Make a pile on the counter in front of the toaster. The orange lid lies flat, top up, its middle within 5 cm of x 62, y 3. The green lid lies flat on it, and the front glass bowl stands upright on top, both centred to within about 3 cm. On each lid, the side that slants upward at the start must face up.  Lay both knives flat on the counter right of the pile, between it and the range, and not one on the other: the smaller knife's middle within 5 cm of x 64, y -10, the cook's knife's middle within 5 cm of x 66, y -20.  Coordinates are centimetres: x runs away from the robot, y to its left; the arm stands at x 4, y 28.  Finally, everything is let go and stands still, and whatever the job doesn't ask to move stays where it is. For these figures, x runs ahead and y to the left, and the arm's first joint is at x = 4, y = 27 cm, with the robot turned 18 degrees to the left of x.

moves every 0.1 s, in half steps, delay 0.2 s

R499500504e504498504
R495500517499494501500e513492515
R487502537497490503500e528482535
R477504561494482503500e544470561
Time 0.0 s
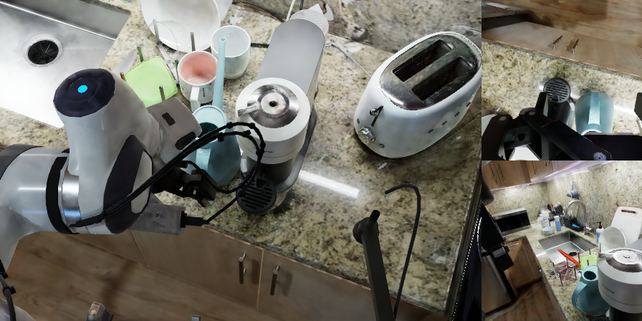C563 R476724341520598504404519518088e440642221

R469510590492474503500e557460594
R465518614490468502500e563454625
R460530634486464500500e560454657
R455544651484460496500e549460686
R445560664483456492500e530470709
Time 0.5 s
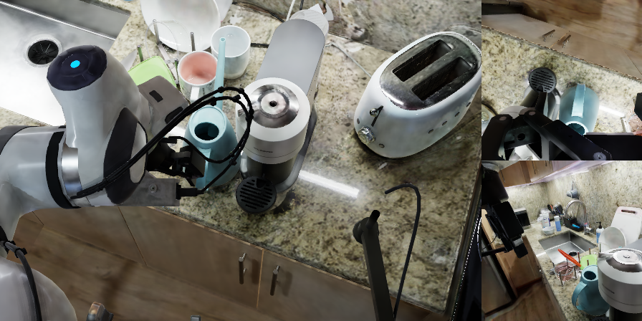C563 R470726351518598504402518506088e446638232

R435576674481454485500e503486725
R426590678481452479500e472504734
R417602681482450472500e439526733
R407610680485448466500e408548722
R397614673487446462500e384568705
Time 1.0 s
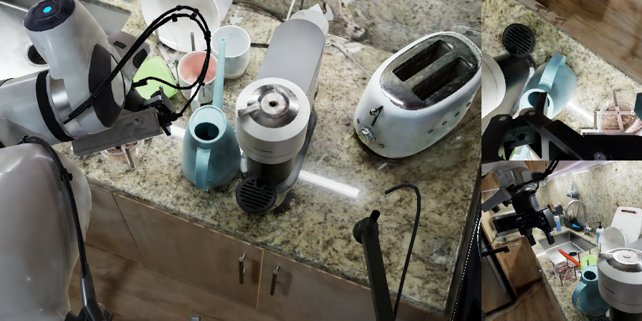C563 R456737377523597500405522479088e449635263

R386612668491442455500e356588681
R375604665496440449500e330604653
R366596654500438448500e320616621
R366582640503440448500e323624588
R369568624507442449500e336624558
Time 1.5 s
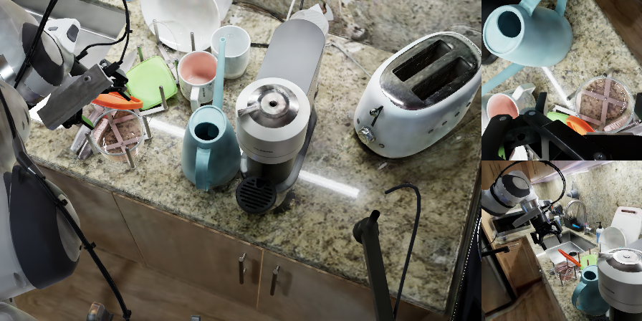C563 R434759403543590504424538448088e430645294

R375552610509444450500e354620534
R383538593509448456500e373610517
R395526577511454463500e394596503
R415514562509462470500e419578497
R444504549507472479500e448556497
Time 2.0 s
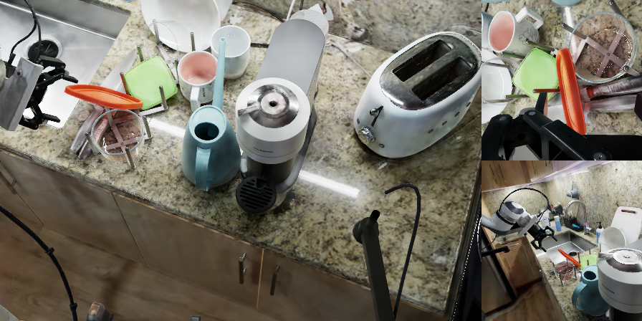C563 R408773419561576525458557429088e403664304

R474496536505482486500e470534499
R494490530503490491500
R503486523503494494500
R503486517501494496500
R502490513500494497500
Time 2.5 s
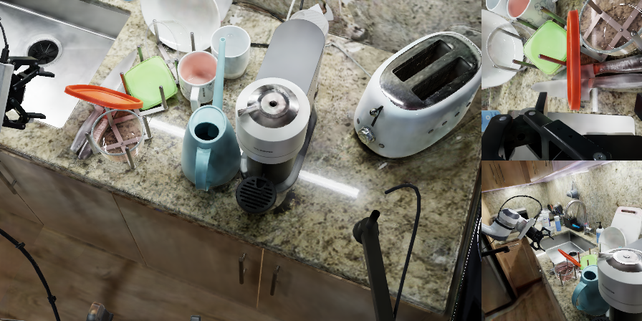C563 R398776424564568535473563427088e394673303

R500492511500494497500
R500494508
R500496506
hold
hold
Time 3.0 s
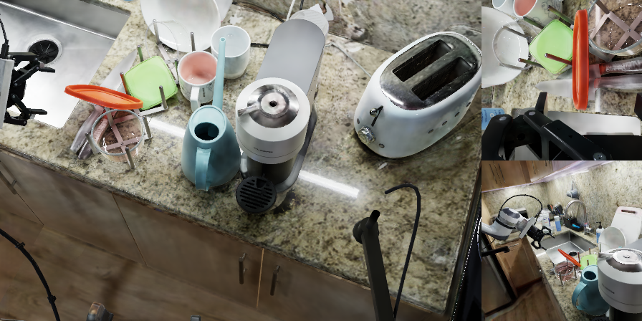C563 R399774426564568536475563427088e394673303

hold
hold
R514516505500500500460
R531534514500500500460
R543546519500498500460
R550554520499498501464
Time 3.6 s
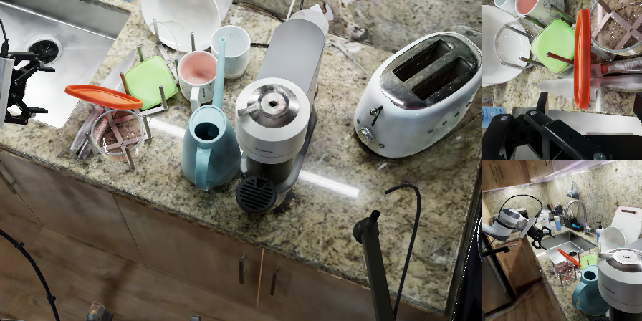C563 R399775426564567537476563427081e394674304

R548552519500500503474
R544546518500500503484
R537538513500502503493
R530532512
R523524508
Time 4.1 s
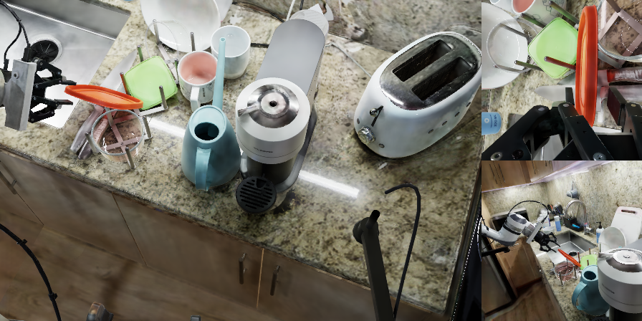C563 R407783430564566538478564426040e394678307

R517520508
R510512507
R506508506
R503506503500502503460
R503504503500502503460
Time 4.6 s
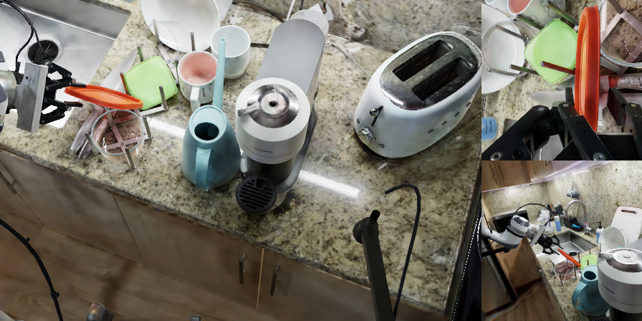C563 R410787431565566538478564426040e394680309

R503504503500502503463
R503504503500502503473
R500506503500502503483
R500506500500502503488
R500506500500502503488
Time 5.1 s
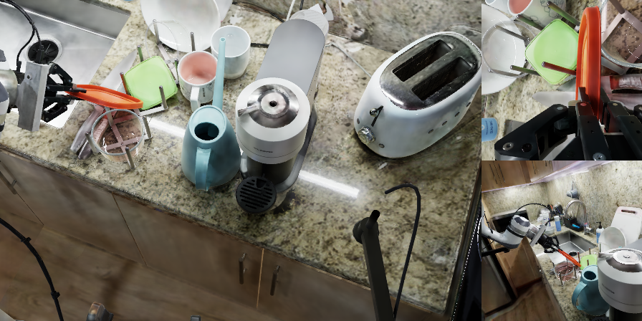C563 R411786432565566538477564426013e394680310

R501506499500502503488
R501506496
R501506496
R500476489
R497444480
R494410469
R492382456
R494358434
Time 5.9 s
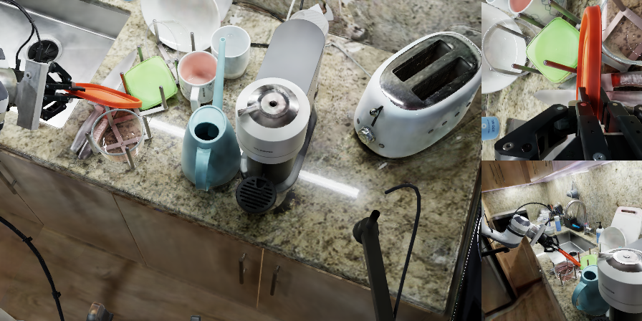C563 R410785433564567538477564427013e395678309

R494350414494502497490
R516354382496510487490
R537364358495516479490
R570392337498526468490
R593418328501532459490
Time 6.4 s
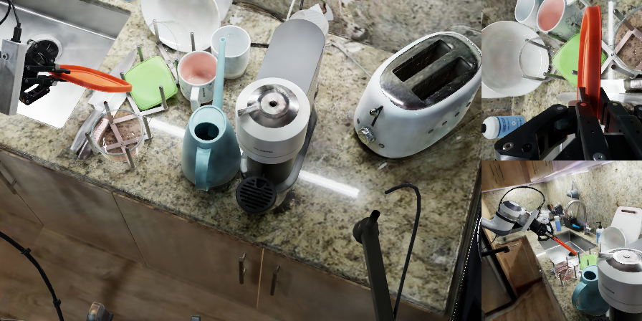C563 R409761427566564538477567429013e398665300

R614442327503534456490
R624454331506534453490
R633460336509532453490
R633464339512530453490
R633472342512524456490
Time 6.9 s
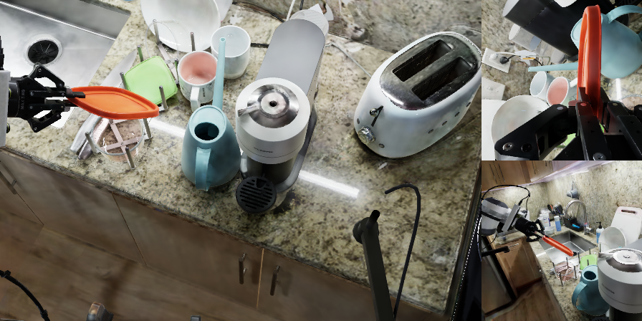C563 R426747401587542525483574435013e399656288

R633478342512520459490
R631490343509516464490
R631500343505514469490
R631520352502512477490
R633534362501510484490
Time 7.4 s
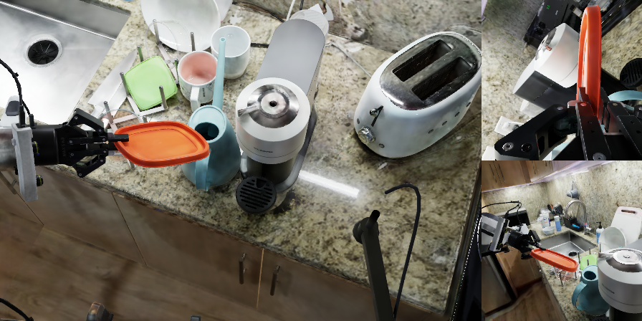C563 R450745377598514513496581442013e398654281

R635554380501508496490
R635572397503506506490
R643582426507502513490
R653584450513498515490
R662572481519492518490
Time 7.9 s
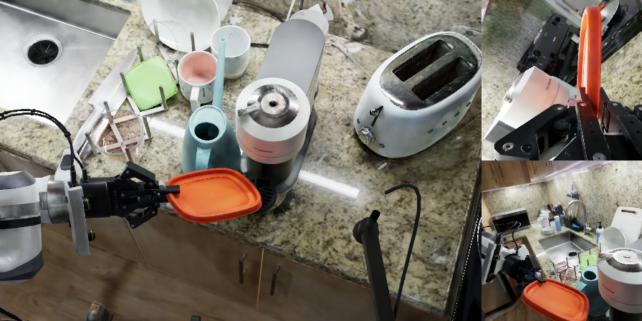C563 R474756356599506509500582442013e398654282

R667562500520488519490
R661544505519486518490
R653534503517486517490
R640528496517488514490
R631528490517490514490
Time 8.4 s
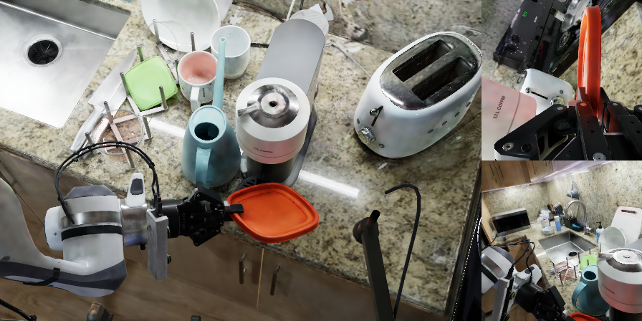C563 R504771355597518518493586450013e399660294

R624534495519490512490
R622538500519490512490
R618546508521490512490
R611552512523488514490
R597552518524484518490
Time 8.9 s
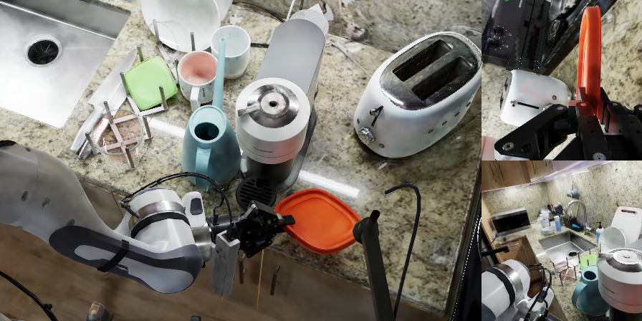C563 R528779353592526528488589457013e405669310

R585544524524480518490
R567546537523480517490
R553548548520482514490
R536546554516488507490
R525542555511492503490
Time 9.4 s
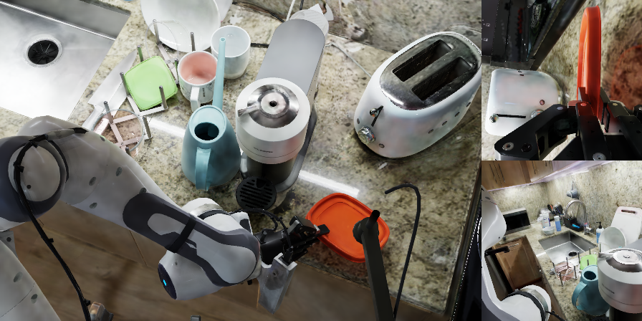C563 R544792353585534540480591465013e421677325

R515532545507494498490
R509524537507494496490
R508508524506496494490
R507500515504498496490
R507492510504500496522
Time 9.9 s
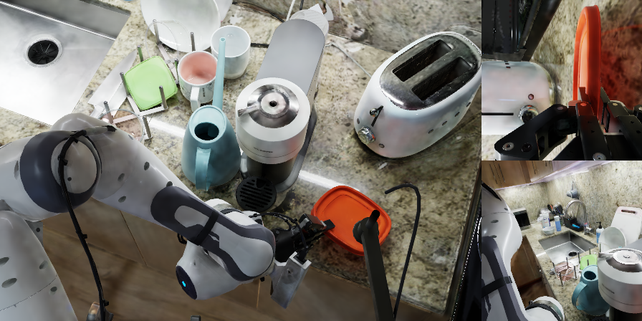C563 R548801360582536545478592468013e429683330

R506490508504500496521
R504494507497502500521
R506496506492504506512
R506502503486506509500
R506506500482504510500
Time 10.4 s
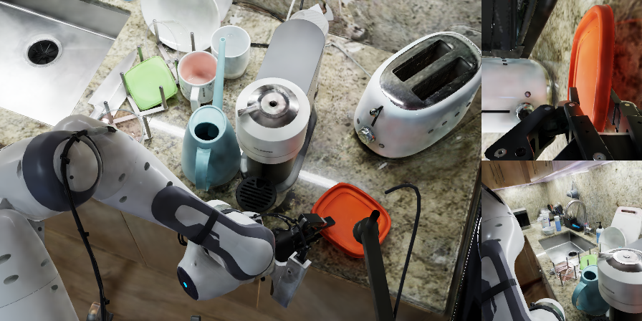C563 R548803361581536545477592467032e429685331

R506504497480504509500
R503502494480504509500
R497496489485502507500
R491490483489500506500
R484484476493500502500
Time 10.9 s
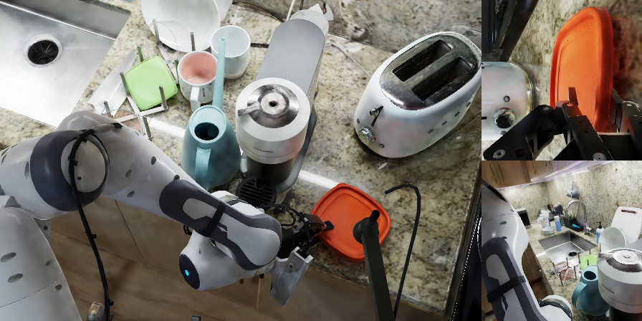C563 R547808359580546539470586460034e431685332

R478480471
R472476465e504446476
R465470464e499440472
R457460458501498499500
R454450453504496496500
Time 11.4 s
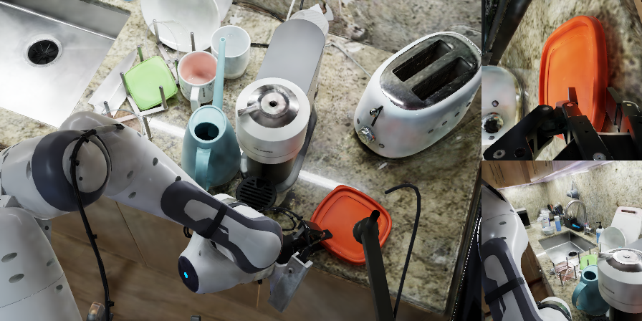C563 R546809354579549536468584457034e432684332

R460452467504496496500
R469456481504496496500
R481462493504496496500
R490464499504498496500
R494466500
